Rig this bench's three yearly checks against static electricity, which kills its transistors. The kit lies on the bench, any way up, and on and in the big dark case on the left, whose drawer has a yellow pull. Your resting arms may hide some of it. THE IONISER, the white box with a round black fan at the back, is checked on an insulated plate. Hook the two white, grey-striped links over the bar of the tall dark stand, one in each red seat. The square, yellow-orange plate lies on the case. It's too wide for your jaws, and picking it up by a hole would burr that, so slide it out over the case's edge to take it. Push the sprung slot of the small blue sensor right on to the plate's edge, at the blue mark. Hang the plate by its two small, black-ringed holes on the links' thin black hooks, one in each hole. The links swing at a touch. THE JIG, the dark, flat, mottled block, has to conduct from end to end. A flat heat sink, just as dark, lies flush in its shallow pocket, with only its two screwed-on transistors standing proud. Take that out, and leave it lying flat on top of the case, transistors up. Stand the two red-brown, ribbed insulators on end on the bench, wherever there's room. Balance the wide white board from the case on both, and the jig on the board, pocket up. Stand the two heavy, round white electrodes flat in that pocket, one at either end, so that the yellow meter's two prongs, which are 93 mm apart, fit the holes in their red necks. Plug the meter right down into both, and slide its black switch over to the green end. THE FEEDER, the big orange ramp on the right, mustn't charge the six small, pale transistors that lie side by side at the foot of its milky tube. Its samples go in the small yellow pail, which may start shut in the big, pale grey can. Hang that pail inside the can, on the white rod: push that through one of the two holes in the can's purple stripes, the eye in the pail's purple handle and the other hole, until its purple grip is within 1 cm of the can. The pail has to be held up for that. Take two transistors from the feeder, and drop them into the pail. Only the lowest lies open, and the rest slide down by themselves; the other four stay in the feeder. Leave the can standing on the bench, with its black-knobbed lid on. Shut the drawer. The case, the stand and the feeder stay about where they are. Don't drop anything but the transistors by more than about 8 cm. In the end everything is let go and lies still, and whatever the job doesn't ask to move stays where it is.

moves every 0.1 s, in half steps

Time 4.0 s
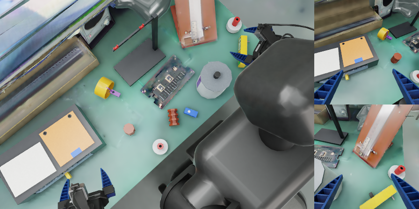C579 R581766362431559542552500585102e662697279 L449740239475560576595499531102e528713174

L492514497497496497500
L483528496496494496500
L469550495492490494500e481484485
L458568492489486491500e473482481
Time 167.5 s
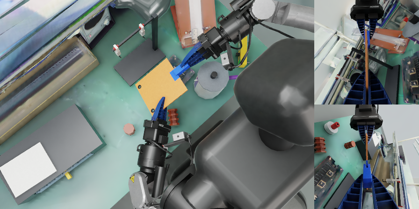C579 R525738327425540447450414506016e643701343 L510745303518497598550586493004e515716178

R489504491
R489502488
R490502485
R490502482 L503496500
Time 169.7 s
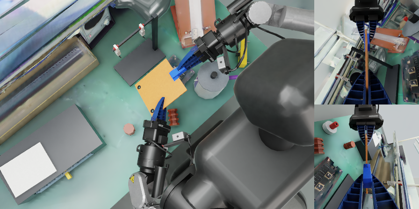C579 R523740325425540448450414506015e641702343 L510745302518497598550586493004e515716178

hold
R499500499501502499518
R499500499501502499518
R499500499500500500514
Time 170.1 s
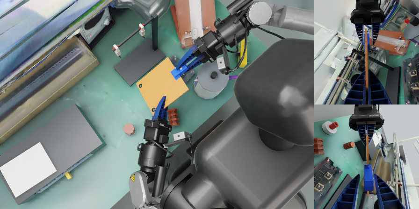C579 R523739325425540448450414506031e641702343 L511744303519496598550586494004e515716178

L493510498
L495508497
L496504498
L496502498
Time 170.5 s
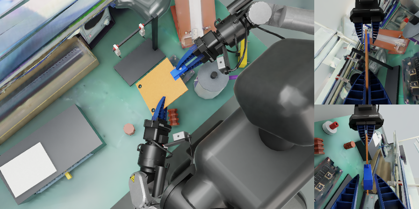C579 R523740325425540448450414506032e642702343 L511745303518497598550586493004e515716178

R514492509
R526486517
R542484530 L494504502495498491498
R550482533 L490508509491494481498
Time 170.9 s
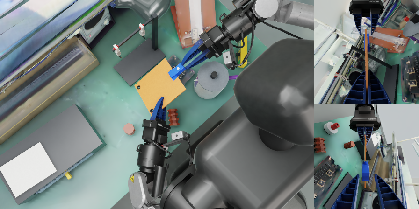C579 R528735328425539447451413506032e645699343 L509746303516499599554584492004e514716178

R540486534503504500500 L485510519486490467498
R526492530505504503500 L479512524480486453498
R499498523512506511500 L476512527476484446498
R476504521516510515500 L475514530475482442498
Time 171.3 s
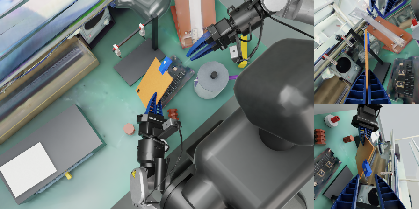C579 R530733335421539453456410500032e648698340 L503750308506511599581557489004e510715179

R445504516527514524500 L477514528475482439498
R421508516536518532500 L480514526477482440498
R406502511539522535500e465576451 L486516520478482439498
R400494514543524537500 L490516516480482438498
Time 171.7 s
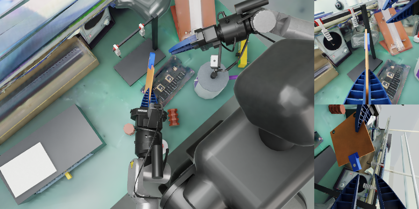C579 R513734340407529476476406477032e643709333 L498754312500528596599512497004e500714182

R406482508542522535500 L492518509481480439498
R416482508535522531500 L494516508483480438498
R432484507528518523500 L497516505483478438498e462492517
R444488506523516517500 L496514504481476439498
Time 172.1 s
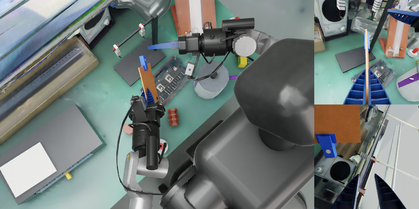C579 R497731342401514497489411455032e633721324 L496759313500542591592465516004e493713185

R461490505516512512500 L498512504478478442498
R473494500511508509500 L495510507475476442498
R487498503505504503500 L491502511472476444498
R496502501 L489496515469476447498
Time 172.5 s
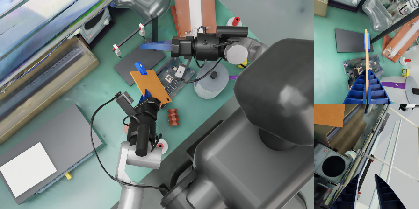C579 R492729342400508502492414450032e628724321 L495762313506559580564436543004e485712192

L487492519468478448498
L486490520466478450498
L482490519465476451498
L482488522466474450498
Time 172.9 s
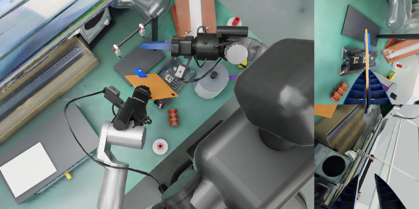C579 R492729343400509502491414450032e628724320 L494762315520574564527433569004e476710205

L482488519468472448498
L481488517468468448498
L481490514469466450498
L479490513472464450498
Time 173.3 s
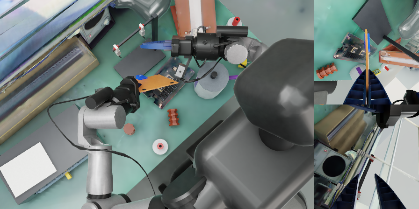C579 R492730343400509502491414450032e628724320 L490761317536578552484450585004e472710216

L478492511472462450498
L480492510470460451498
L481492509474462456498
L483492507478468460498
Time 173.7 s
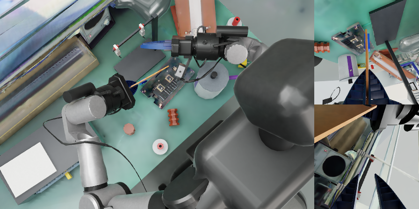C579 R492730343400509502491414450032e628724320 L487760318548573548448480583004e471709223

L485496513482474468498
L486496520485478474498
L485498540491486481498
L481500560494490487498
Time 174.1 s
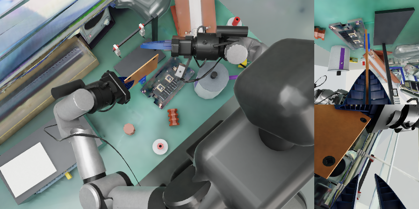C579 R492730343400509502491414450032e628724320 L483760324553569548434498575004e471709231

L484500570496494493498
L487502570
L491502553
L495500537
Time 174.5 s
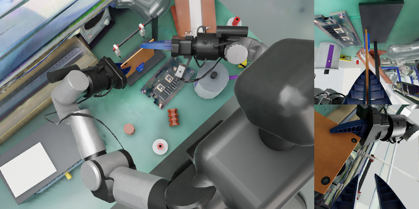C579 R492730343400509502491414450032e628724320 L480760336554569549433500574004e472706244

L498500515
L502500506
L503500500
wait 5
L496498504
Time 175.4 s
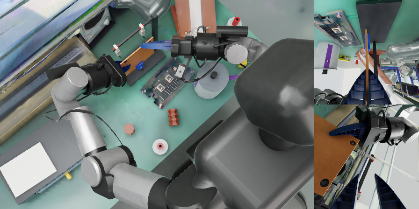C579 R492730343400509502491414450032e628724320 L480760337554569548433500574004e472705247

L491496508
L488494508503502500498
L488492508
L490494509
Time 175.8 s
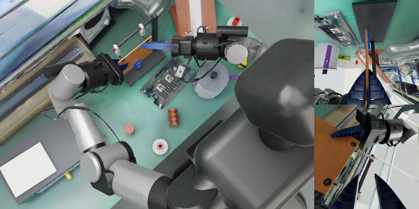C579 R492730343400509502491414450032e628724320 L478760338554569548434499575004e472703250

L492496509
L494498508
L493498507
L494498508
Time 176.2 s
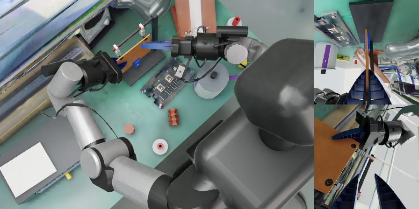C579 R492730343400509502491414450032e628724320 L476759340554569548434499575004e473701252

L494498508
L494500508
L493500507
L496500504
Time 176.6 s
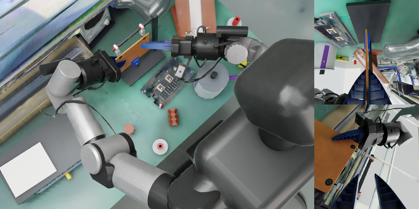C579 R492730343400509502491414450032e628724320 L475760341554569548434499575004e473700255

L497498503
hold
hold
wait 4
L498500504
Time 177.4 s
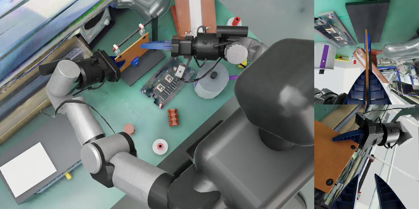C579 R492730343400509502491414450032e628724320 L475760341554568549434499575004e473700256

L497502505
L497502505
L496504504
L496504504
